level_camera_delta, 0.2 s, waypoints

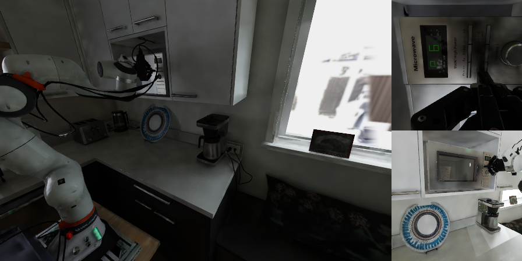R -282 -41 1015, 50 0 87, -1 100 1, 2. Camera 646, -1 36 93, 100 2 0

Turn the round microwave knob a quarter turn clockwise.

R509531472499500500553
